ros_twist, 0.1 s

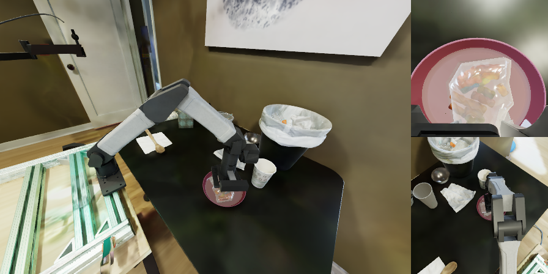R 370 -253 21, -7 -6 -100, -81 59 2, 57. Camera 34 -481 514, 57 60 -56, 76 -65 6

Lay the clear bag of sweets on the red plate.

twist: {linear: {x: 0.003, y: 0.000, z: 0.004}, angular: {x: 0.00, y: 0.00, z: 0.00}}
gripper: {position: 0.046}
